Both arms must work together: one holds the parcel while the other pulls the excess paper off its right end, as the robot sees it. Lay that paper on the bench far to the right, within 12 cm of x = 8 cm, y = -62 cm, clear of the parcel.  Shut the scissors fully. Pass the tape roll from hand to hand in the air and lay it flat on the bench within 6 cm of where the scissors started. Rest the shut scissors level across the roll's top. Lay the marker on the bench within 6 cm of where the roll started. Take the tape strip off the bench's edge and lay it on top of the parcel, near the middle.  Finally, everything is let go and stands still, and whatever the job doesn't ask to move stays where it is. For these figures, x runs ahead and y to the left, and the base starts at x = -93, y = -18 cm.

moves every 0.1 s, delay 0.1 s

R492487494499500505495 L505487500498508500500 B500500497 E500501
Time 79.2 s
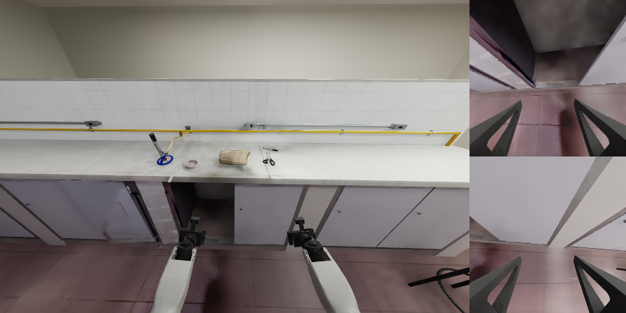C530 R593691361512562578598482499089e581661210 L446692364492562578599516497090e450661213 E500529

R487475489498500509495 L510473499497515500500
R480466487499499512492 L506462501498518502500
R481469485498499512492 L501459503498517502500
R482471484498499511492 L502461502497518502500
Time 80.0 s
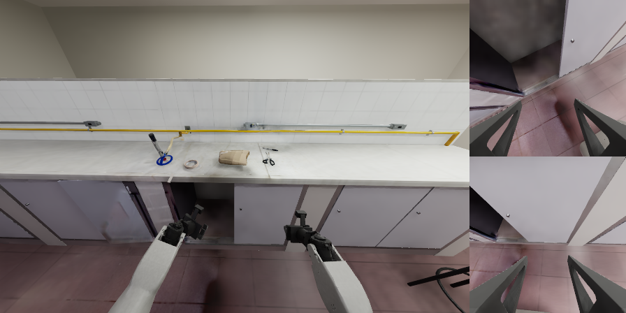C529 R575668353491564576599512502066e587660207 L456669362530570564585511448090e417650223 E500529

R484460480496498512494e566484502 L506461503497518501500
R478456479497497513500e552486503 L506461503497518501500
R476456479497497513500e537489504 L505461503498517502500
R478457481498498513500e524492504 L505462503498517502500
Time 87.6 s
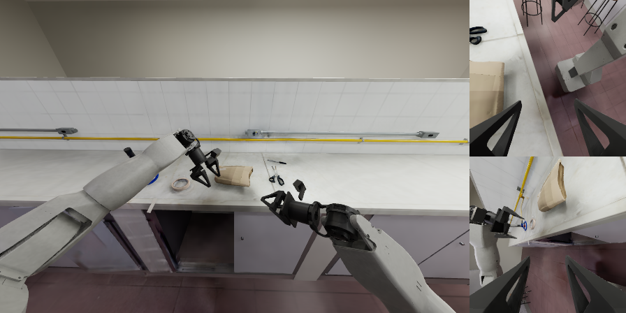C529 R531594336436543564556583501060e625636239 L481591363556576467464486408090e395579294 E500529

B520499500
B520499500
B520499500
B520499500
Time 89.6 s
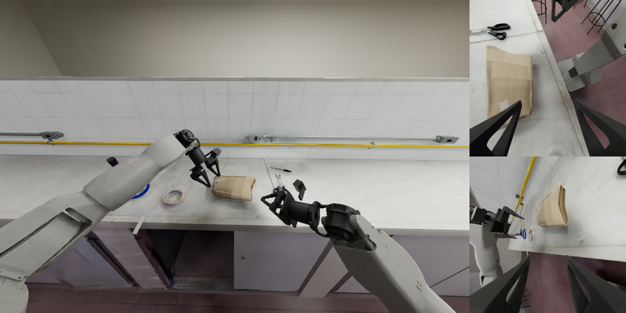C529 R530595336435543563556583502060e625637240 L479592363556576468465486407090e395580292 E500529

B520499500
B520499500
B520499500
B520499500
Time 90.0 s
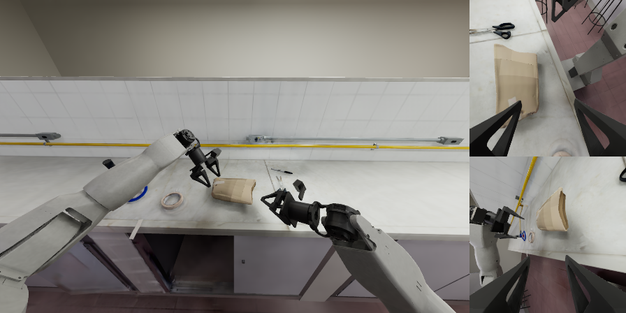C529 R528595336435543563556583502060e624637240 L478592363556576468465486407090e393580291 E500529

B520499500
B520499500
B520499500
B520499500
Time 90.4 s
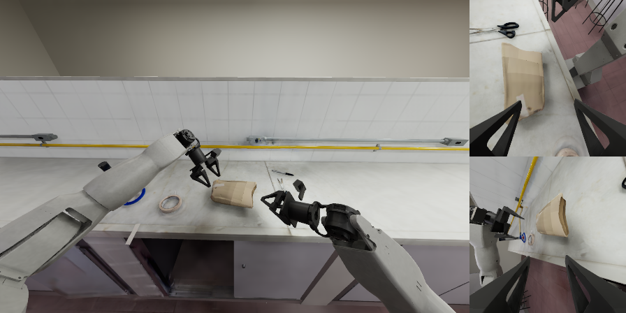C529 R531596337435543563556583502060e627638241 L480593364556576468465486407089e396581292 E500529

B520499500
B520499500
B520499500
B520498500
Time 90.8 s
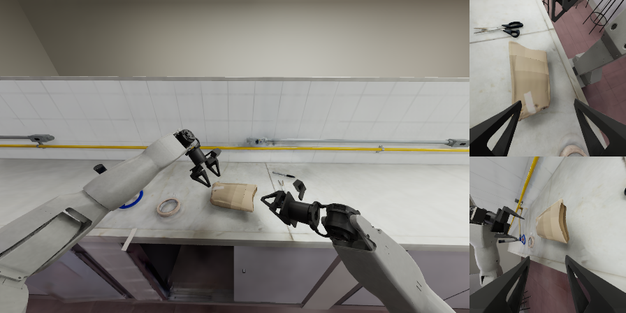C530 R528597335436543564556583501060e623639238 L478594362556576467464486408089e392582292 E500529

B519498500
B519498500
B519499500
B520499500
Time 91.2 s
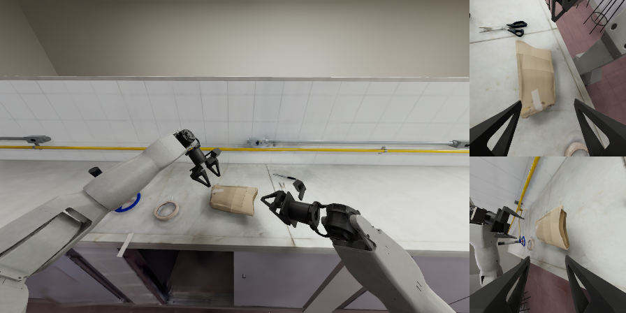C529 R528597335435543563556583502060e624639240 L477594362556576468465486407089e393582291 E500529

B520499500
B520499500
B520499500
B520499500
